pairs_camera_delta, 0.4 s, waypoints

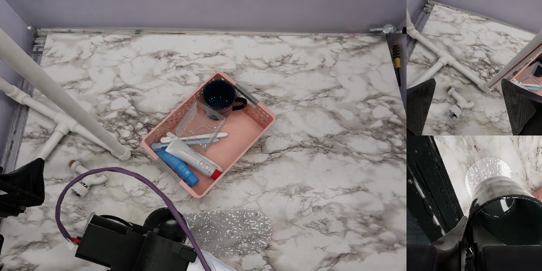R -91 231 562, -30 28 91, 26 -90 36, 7. L -333 57 494, -4 -85 52, 96 -18 -22, 86. Camera 756, 0 -34 -94

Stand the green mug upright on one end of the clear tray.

R: position x=-7 y=+17 z=+30 rotation rx=+1.5 ry=-4.1 rz=+1.1 grip=-7 | L: position x=+0 y=+0 z=+0 rotation rx=+0.1 ry=+0.0 rz=+0.1
